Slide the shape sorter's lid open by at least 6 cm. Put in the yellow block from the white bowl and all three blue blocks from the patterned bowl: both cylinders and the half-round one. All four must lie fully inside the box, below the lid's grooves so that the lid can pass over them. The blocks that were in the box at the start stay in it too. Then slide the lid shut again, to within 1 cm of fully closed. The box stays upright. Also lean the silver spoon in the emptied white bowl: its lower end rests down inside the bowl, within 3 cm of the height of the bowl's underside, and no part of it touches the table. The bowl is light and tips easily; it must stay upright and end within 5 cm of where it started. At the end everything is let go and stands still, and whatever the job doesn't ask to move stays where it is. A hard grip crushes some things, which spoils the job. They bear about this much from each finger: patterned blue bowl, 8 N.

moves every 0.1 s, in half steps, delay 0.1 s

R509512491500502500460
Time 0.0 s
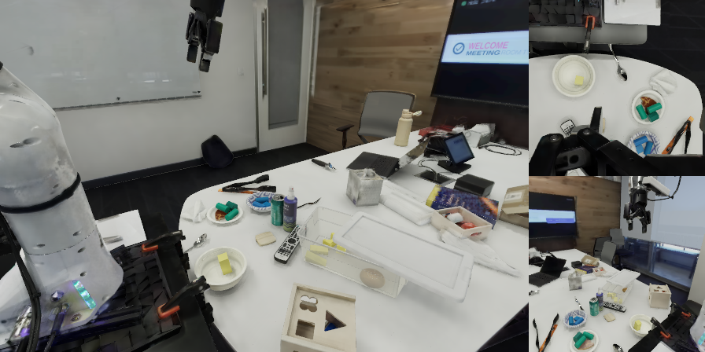C526 R458508415470595503450482585088e389445333

R515524479500506498460
R528542463499510496460
R541558451499514494460
R545566440501516494460
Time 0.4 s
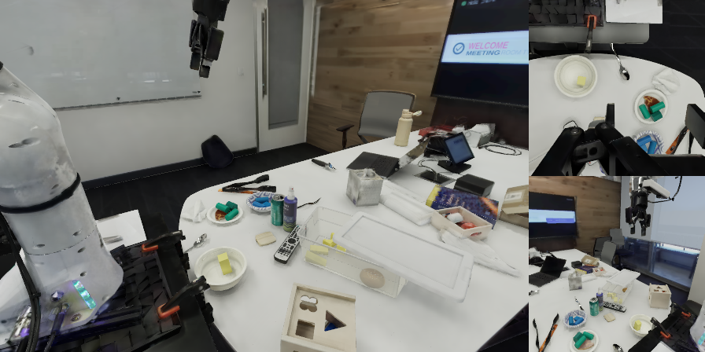C526 R460511413470595503453482586062e389445333

R542568436501516492467
R540568435501516492476
R538566433501514492485
R538566435502514489495
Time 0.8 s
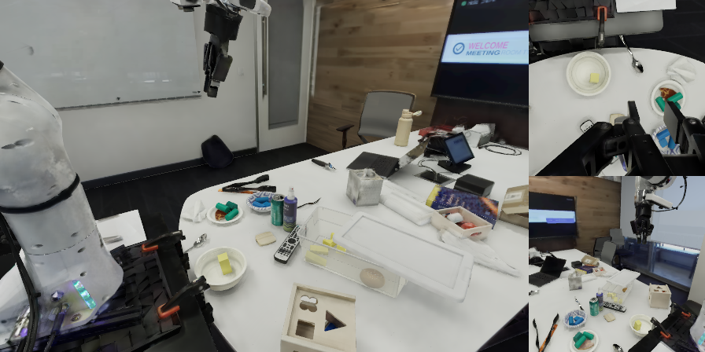C526 R468521405472596505461483590027e388445333

R538566435502514489500
R538566435500514490500
R538566435500514490500
R538566435501514492500
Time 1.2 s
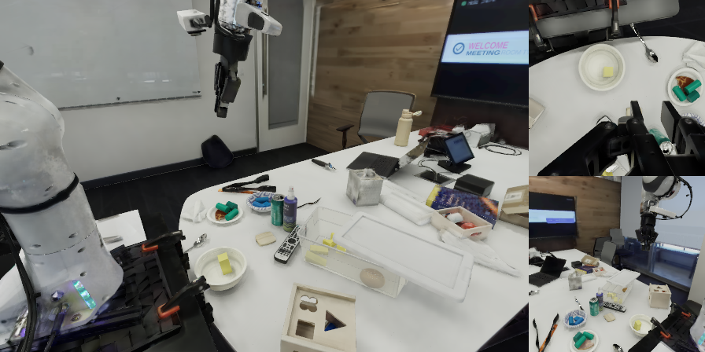C526 R474531396475597508468484594025e387445333

R538564435501514492500
R540566437501514492500
R542566436501514492500
R543568438499514492500
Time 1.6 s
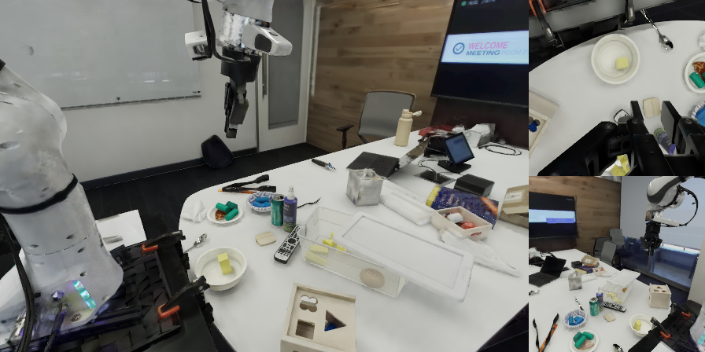C526 R480540388479597510476485596025e388445333

R543568438499514492500
R543568438499512492500
R543568438499512494500
R543568438499512494500
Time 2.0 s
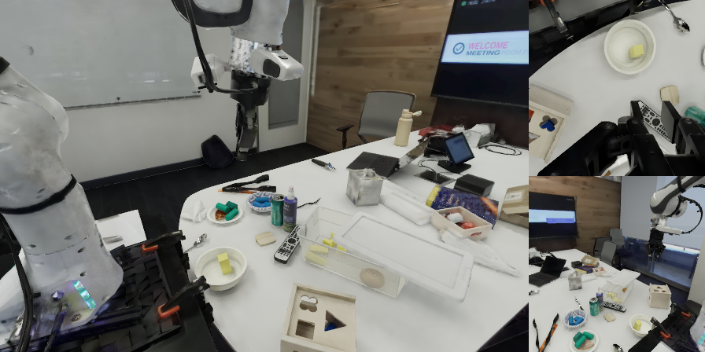C526 R487550380483598512484486598025e390445334

R545568438499514494500
R545570438499514494500
R545570438499514494500
R543570438497512494500
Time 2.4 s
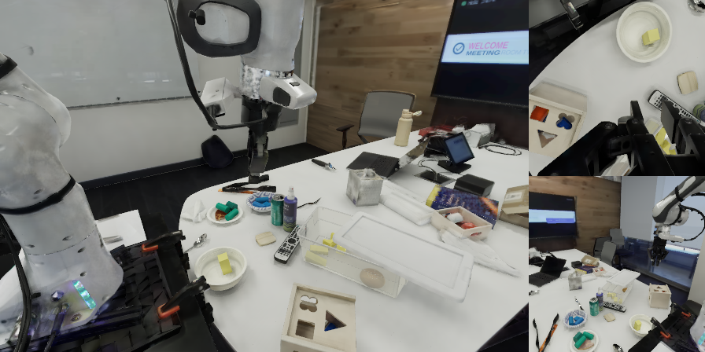C526 R493560371486598513492485599025e396444337

R543568438497512494500
R543568438497512494500
R545568438497514494500
R545568438499514494500
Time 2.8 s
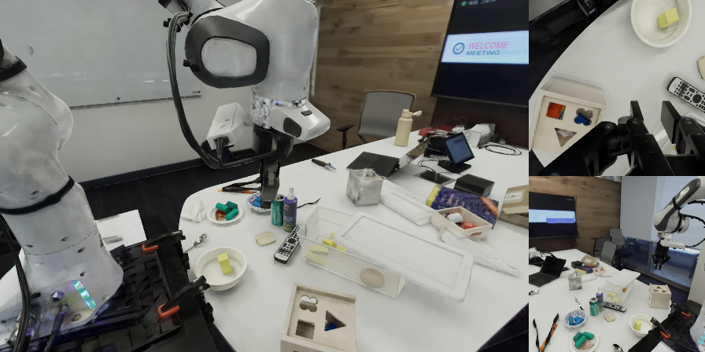C526 R500569363490599513500486599025e404443339

R545568438499514494500
R543568442501514494500
R546568444501514496500
R548568444501514496500
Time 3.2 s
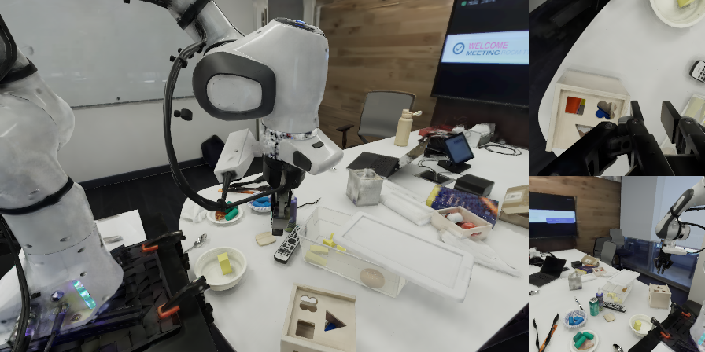C526 R505579354494599513507487599025e414443341

R552566443501514496500
R556568442499514494500
R556568442499514494500
R554574445499514494500
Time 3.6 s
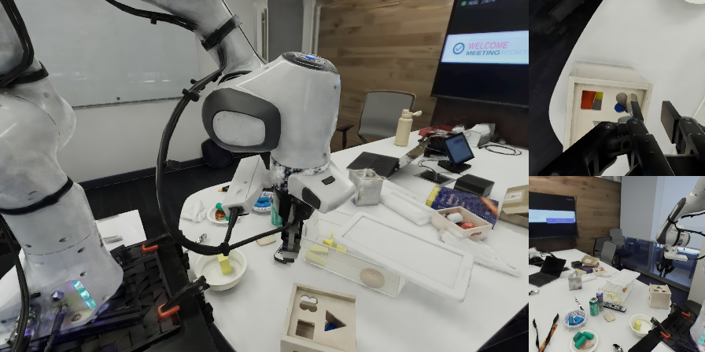C526 R511589346498599514515487598025e426445343

R549572450499514496500
R538558461500510498500
R532552473500508498500
R529546481499506496500
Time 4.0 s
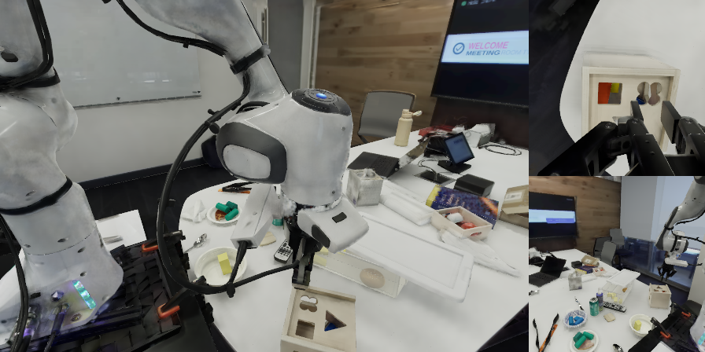C526 R516599340500599514522487597025e437449346

R526542488499506496500
R520538489499506496500
R519530491
R517524491
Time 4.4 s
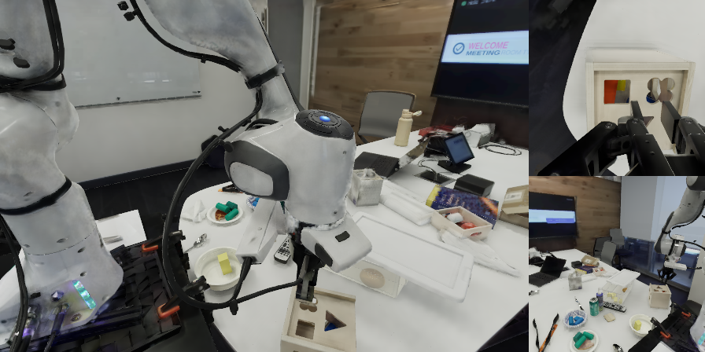C526 R518605338501599513526487596025e444452347

R515520493501502496500
R514520496
R512520496501504496500
R512520496
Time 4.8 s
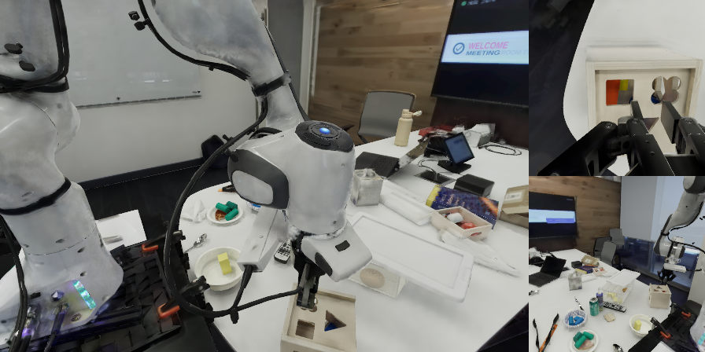C526 R519608337502599513527487595025e447454348

R512516496
R510510496
R510504496
R510500498
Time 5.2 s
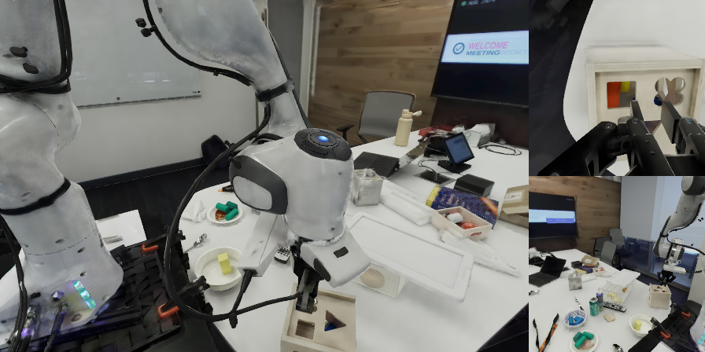C526 R519610337502599513529487595025e449455348

R510500498
R510500498
R508500497
R504500497
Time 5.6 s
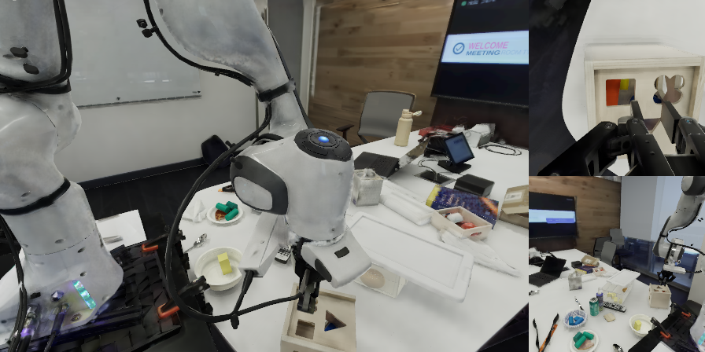C526 R520610337503599513528486595025e449456348

hold
hold
hold
hold
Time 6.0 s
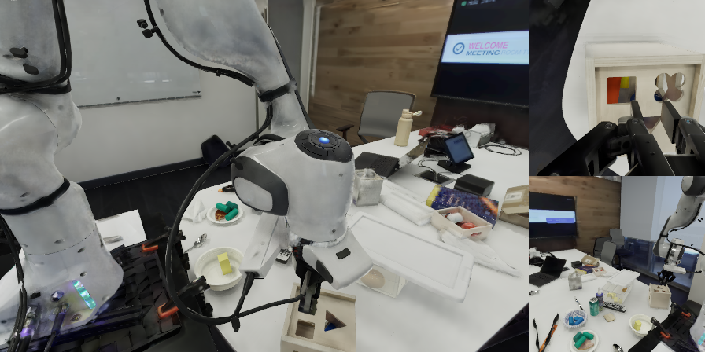C526 R520610337504599513528486595025e450456348

R504518497
R505536495
R503550493
R499554492
R499544492
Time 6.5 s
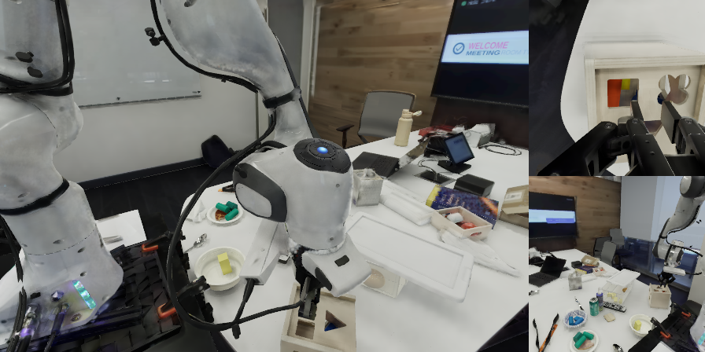C526 R520614337504599514528486595025e452458347

R499536496
R500526500
R501520504
R501516504
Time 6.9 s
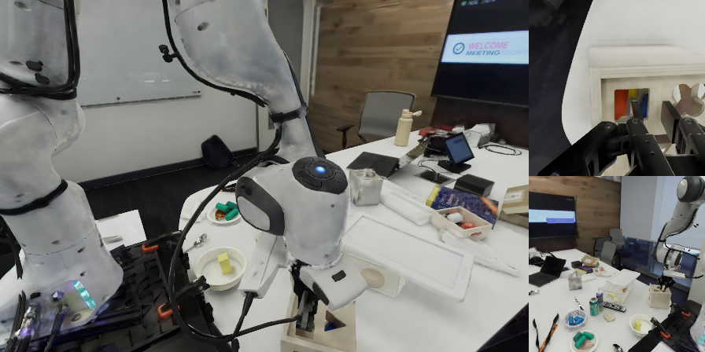C526 R520620336503599513528486595025e457461347

R502514502
R502512500
R502512500
R502512500
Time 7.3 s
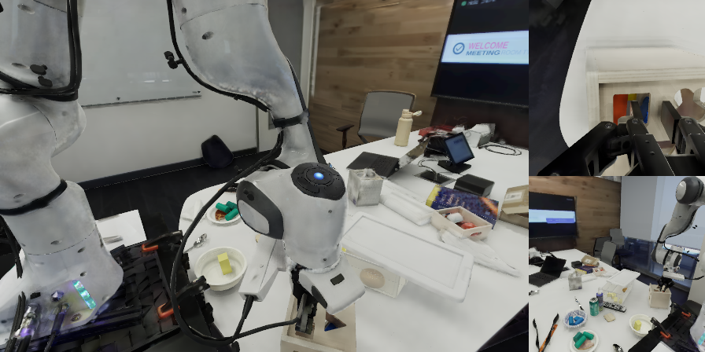C526 R520622337503599513528486595025e459463347

R502514502
R500512502
R500512502
R498512502
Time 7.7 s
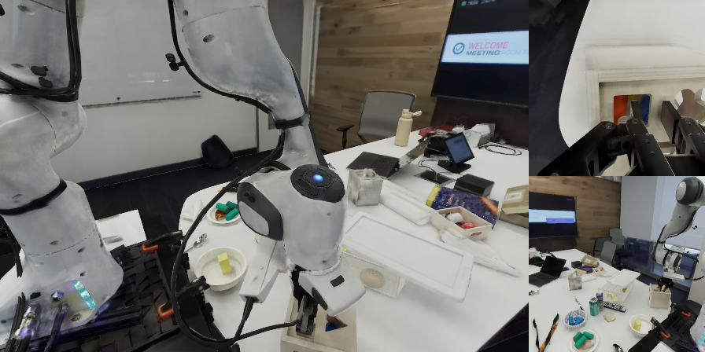C526 R520623337504599514528486595025e459463346

R498512502
R498512502
R498512502
R498512502
R498512502
R508512499
R517514495
R533514491
R542514487
R550514484
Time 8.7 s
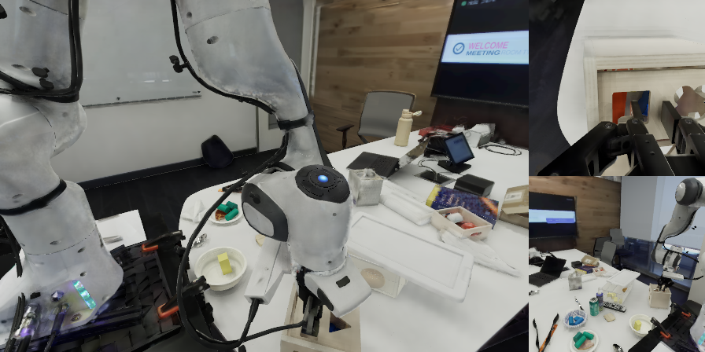C526 R524622336506599513528486595025e460464346

R554514483
R558514483499498506500
R560514480499500506500
R560514480499500506500
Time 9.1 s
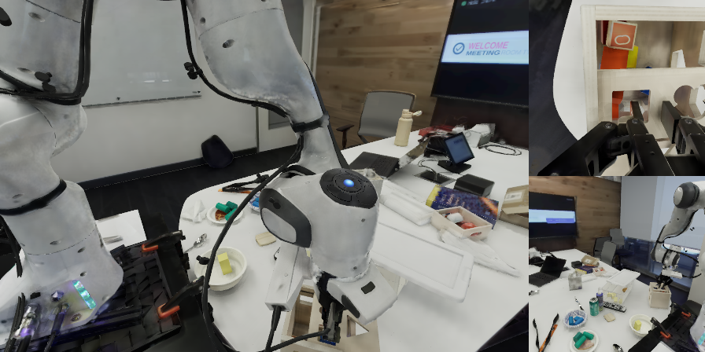C526 R532622333507599514527485595025e463467346

R558514481499502506500
R540514485497502507500
R535514488497502507500
R529514489497502509500
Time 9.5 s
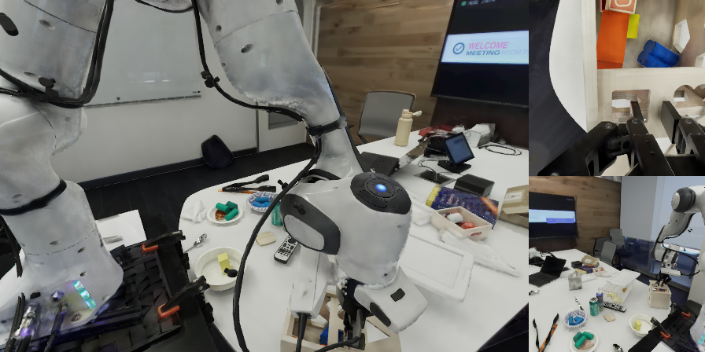C526 R541622331507599514527484595025e466470346

R525514490497500509500
R515514493497500509500
R513514494497502509500
R509512494497502509500
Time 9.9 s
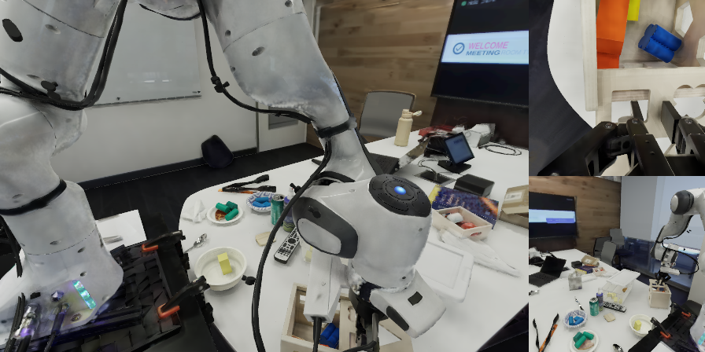C526 R546622330507599515527484595025e468472346

R507512495497502509500
R509510494497500509500
R509508494497500509500
R509508494497502509500
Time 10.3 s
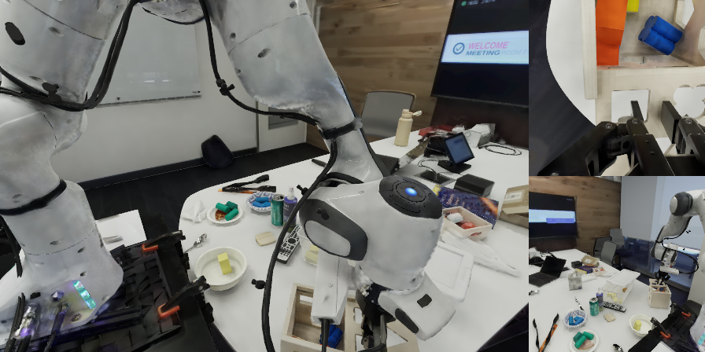C526 R548622329507599515527484595025e469474345

R503508495497502507500
R499508496497502507500
R493508497497502507500
R493508497497502507500
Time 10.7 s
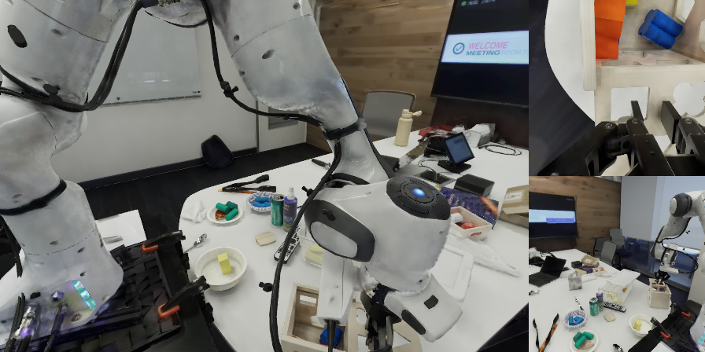C526 R550622329507599515527484595025e470474345

R493508497497502507500
R493508497497502507500
R493508497497500507500
R493508497497500507500
R493508497
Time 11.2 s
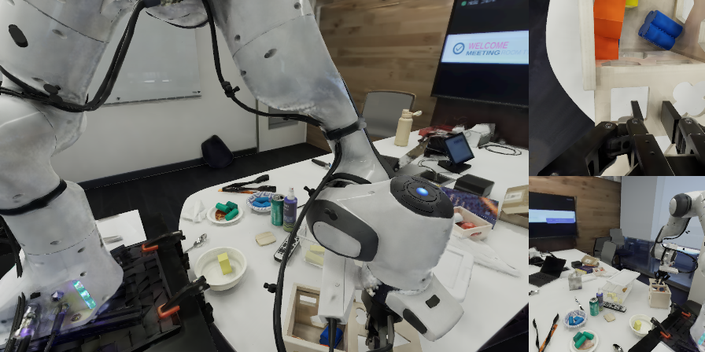C526 R550622329505599514527485595025e470475346

R493508497
R493508497
R493508497
R493508497
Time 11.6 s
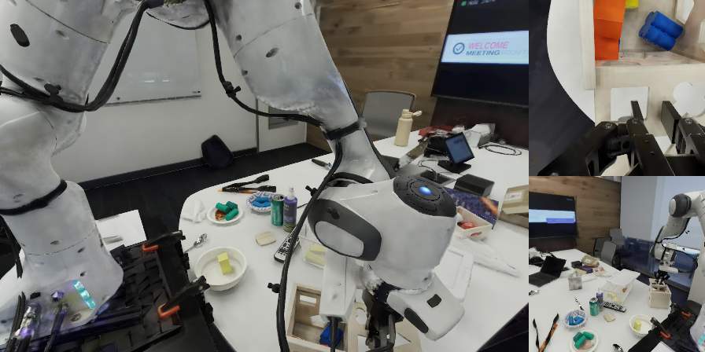C526 R550622329504599514528485595025e470475346

R489492496
R485476494
R485468494
R487458496
R479436507500494500522
R471418519500490500522
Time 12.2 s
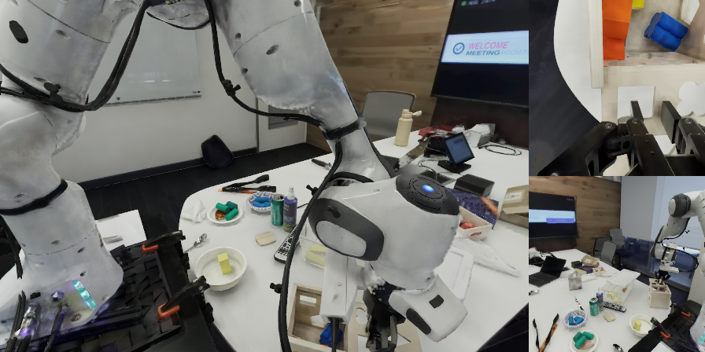C526 R549621327503599512527487595026e469474347

R451416538500488500519
R432424554500488500510
R416442566498486502500
R404460570498486502500
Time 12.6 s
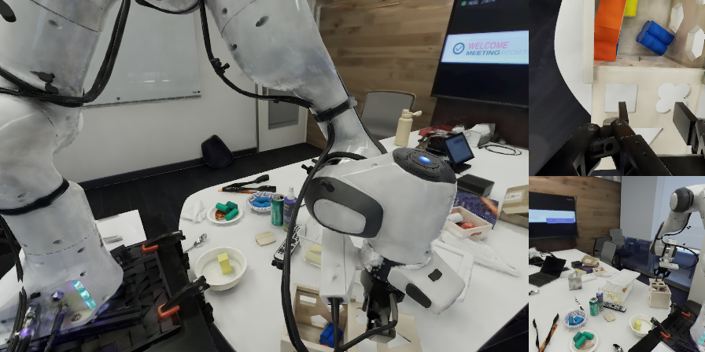C526 R547614331502599512522488597047e465469349

R402472569498486500500
R403478564498486498500
R405478564498486498500
R407478566497486496500
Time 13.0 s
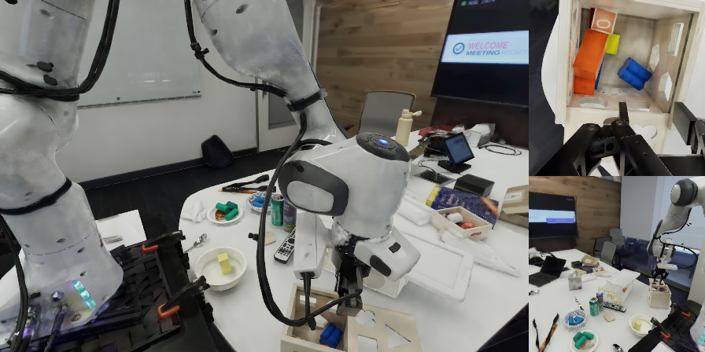C526 R535613341499599510514490598046e459463353

R410476567497486496500
R412476567497486496500
R412476567497486496500
R412478567497486496500
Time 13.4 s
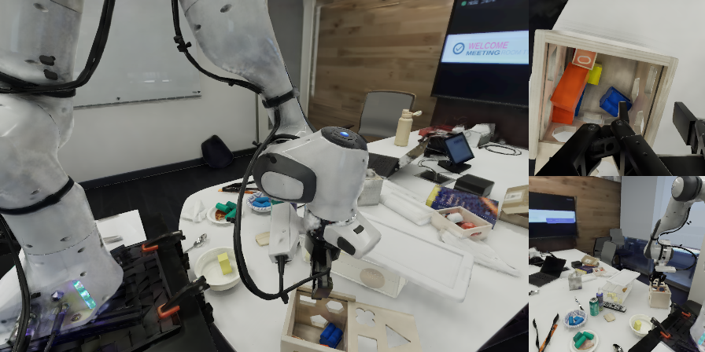C526 R524614351497600508507492599046e454460356

R412478567499486496500
R413478565499486496500
R413478565499486496500
R415478562499486496500
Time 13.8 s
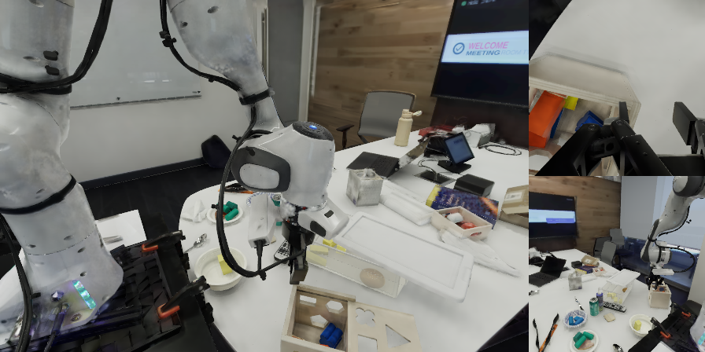C526 R514615361495600506500494600046e449457359

R415478564499486494500
R415478562499486494500
R415480562499486496500
R415480562499486496500
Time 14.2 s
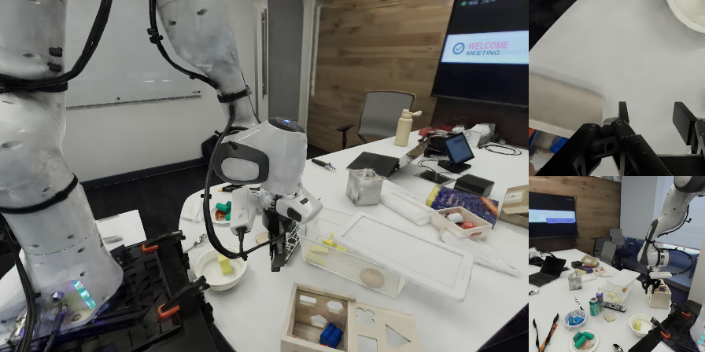C526 R503615371494600504493496600046e445455362

R417480562499486496500
R417480562499486496500
R417480562499486496500
R418480560499486496500
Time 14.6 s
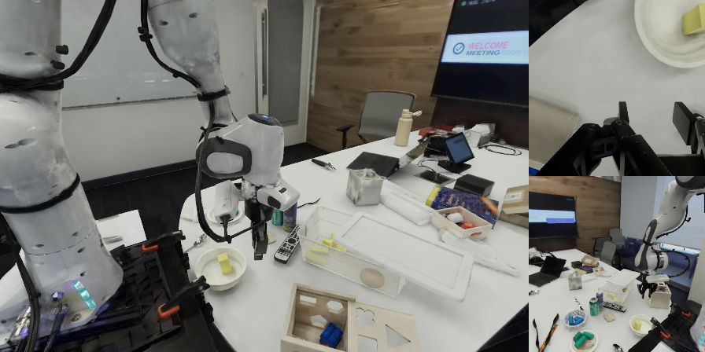C526 R492616381493600501485498599046e440454366

R418482560501486496500
R418482560501486496500
R420488557501486496500
R425492553501486496500
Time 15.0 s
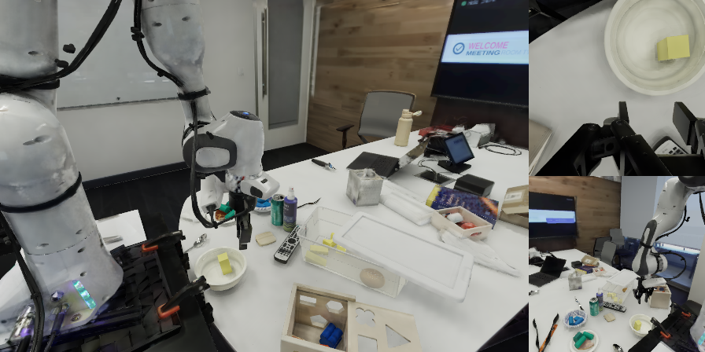C526 R481617391493600499478499598046e436453369

R443492538501490496500
R455502525501492496500
R466510518501492496500
R472516513502492498500
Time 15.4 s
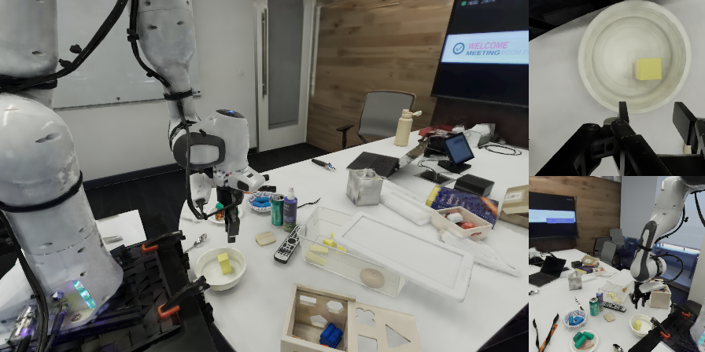C526 R473618398493600498472500596046e434453373

R475518510502494498500
R479514507
R488512504502498498500
R494510503
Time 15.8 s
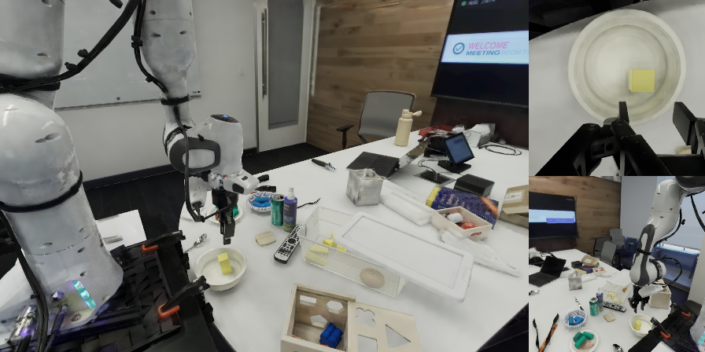C526 R469622400493600497468501595046e435455376

R498510502
R501512504504498497500
R501512504
R501508504
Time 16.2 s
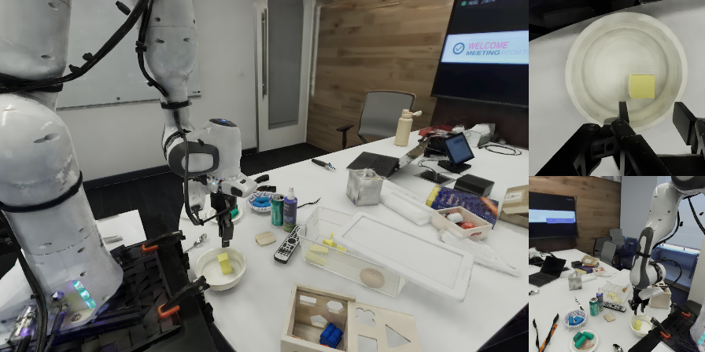C526 R468624400493600496468501595046e437457378

R503502504
R505496503
R504492501
R504490501
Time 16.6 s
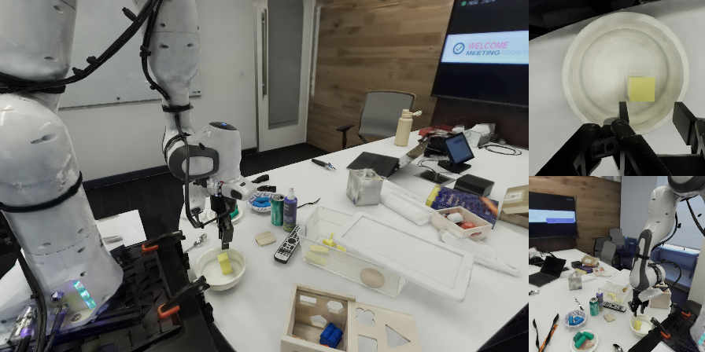C526 R468626400493600496468501595046e439458379

R502490500
R500490498
R500492498
R497492496
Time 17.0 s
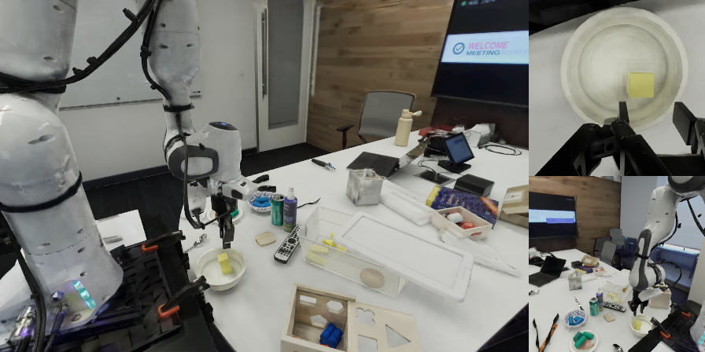C526 R469626401494600498467500595046e439458378

R495492497
R495492497
R495494497
R498496498
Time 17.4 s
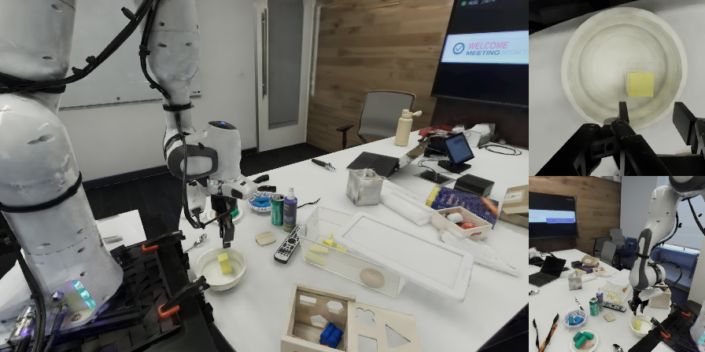C526 R469625401494600498467500594046e439458378

hold
hold
hold
hold
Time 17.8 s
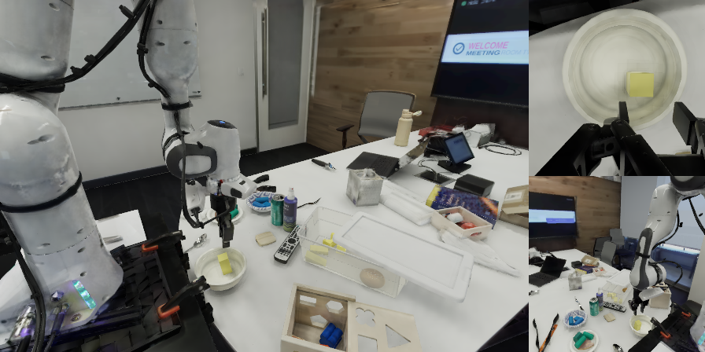C526 R468624400494600498467500594046e439458378

R498518502
R497536505500502498500
R497556505
R496568501499502496500
R498564500
R500562502
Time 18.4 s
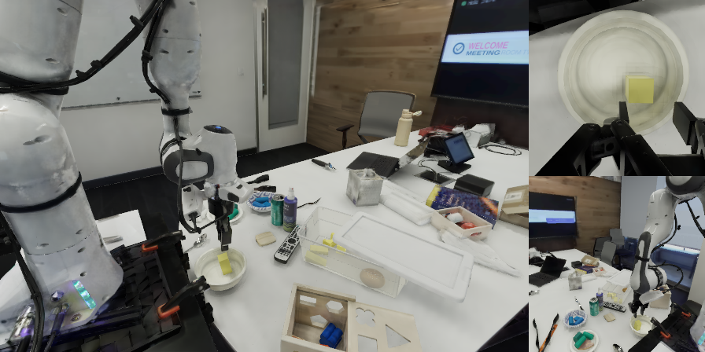C526 R467629400496600498467500594046e442460380

R505556505
R507550507
R507544507
R507542507
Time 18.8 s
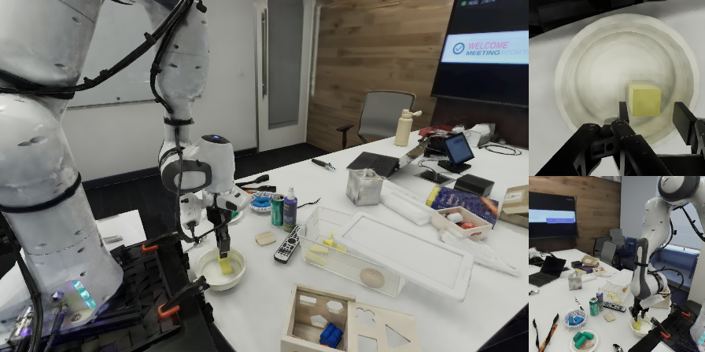C526 R466634399496600498468501595046e447465383

R505540507
R505540507
R505540505
R505536505
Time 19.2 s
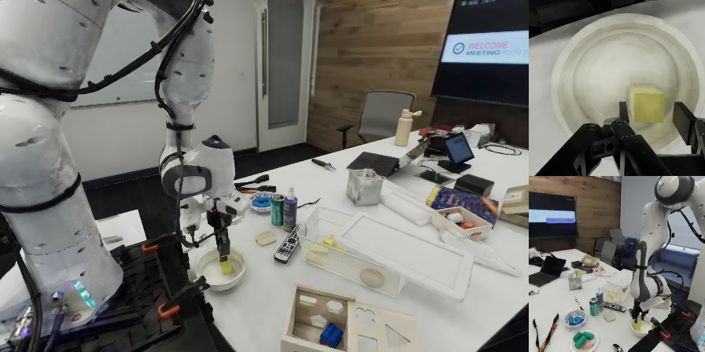C526 R466637399496600498468501595046e449468384

R505530507
R507524507
R508520509
R507518507
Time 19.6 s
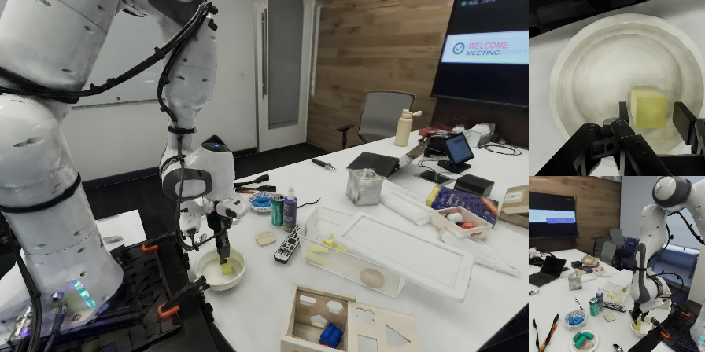C526 R466639399496600498468501595046e451470385

R505518507
R505518505
R503514504
R502508502
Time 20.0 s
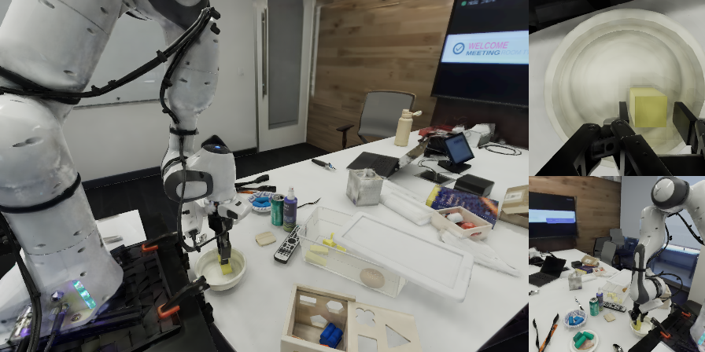C526 R467640400496600498468501595046e452471385

hold
hold
R500496500
R498496500
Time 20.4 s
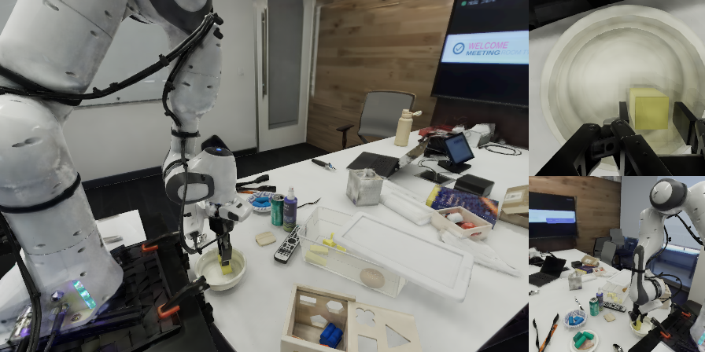C526 R467642400496600498468500595046e453473386

R498496500
R498496500
R498496500
R498496500
R498496500
R500496500
R500496498
R500496498
R500496498
R500496498
R498496498
R498498498
R497498496
R497498496
R498500498
hold
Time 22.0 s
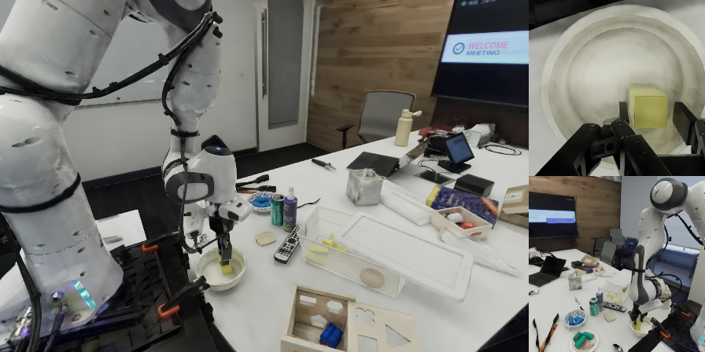C526 R467641400496600498468500595046e453472386

hold
hold
R500500500498500500460
R500500500498500500460
R500500500498500500460
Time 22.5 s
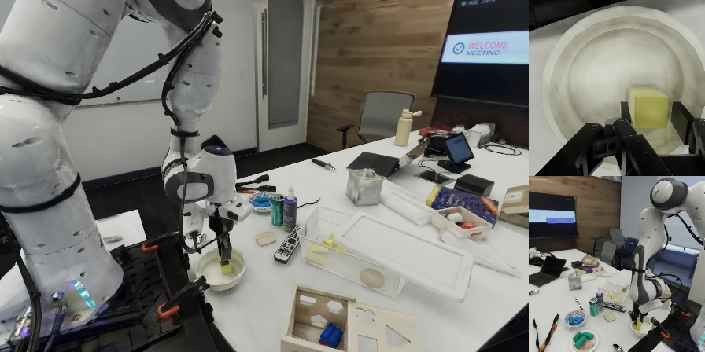C526 R467641400496600498468500595039e453472386

R500500500498500500466
R500500500500500500472
R500500500500500500472
R500500500500500500472
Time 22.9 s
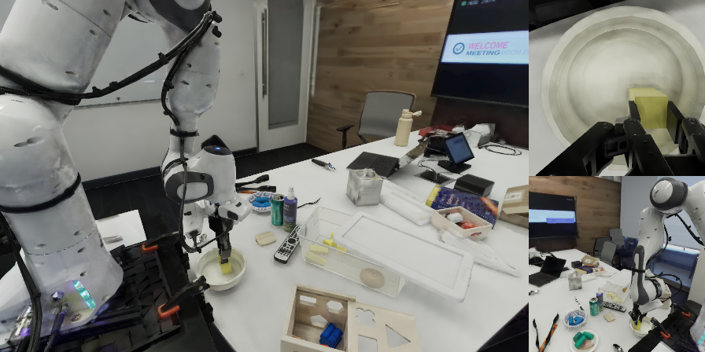C526 R467641400496600498468501595029e452472386

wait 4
R500486498
R497472496
R499464496500502500490
R499458496500504500490
R505438491502510502490
